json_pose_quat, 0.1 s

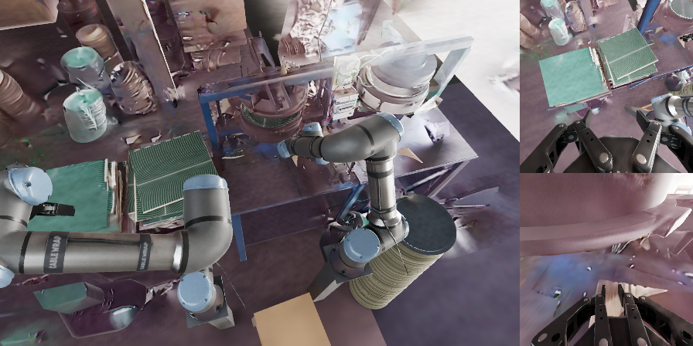R 650 -290 -2, 73 15 -66, 20 -98 0, 28. L 247 608 515, 30 -10 -95, -30 -95 0, 88. Camera -231 138 1261, 52 -13 -85, -26 -97 0
{"right": {"position": [0.650, -0.290, -0.002], "rotation": [0.043, -0.907, -0.093, -0.409], "gripper": 0.028}, "left": {"position": [0.247, 0.608, 0.515], "rotation": [0.025, 0.976, -0.149, 0.158], "gripper": 0.088}}

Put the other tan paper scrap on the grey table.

{"right": {"position": [0.628, -0.284, -0.003], "rotation": [0.041, -0.909, -0.086, -0.406]}, "left": {"rotation": [0.025, 0.976, -0.148, 0.158], "gripper": 0.087}}
